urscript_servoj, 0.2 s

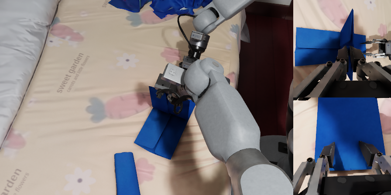R joints 2 40 -72 82 42 1 -38, 442 -81 23, 4 71 -71, 100 -5 0, 51. L joints -13 -28 59 -121 -138 18 -47, 450 102 194, 40 -41 -82, -5 -90 43, 9. Camera 275 777 1005, 23 -60 -76, -93 -36 0
servoj([0.0322, 0.7028, -1.2564, 1.4273, 0.7327, 0.0255, -0.6717]) # right
rq_move(124) # right
servoj([-0.2254, -0.4890, 1.0349, -2.1176, -2.4021, 0.3058, -0.8163]) # left
rq_move(233) # left

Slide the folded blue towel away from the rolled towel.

rq_move(126) # right
servoj([-0.2013, -0.4143, 1.0517, -2.0913, -2.3434, 0.3532, -0.7313]) # left
rq_move(255) # left
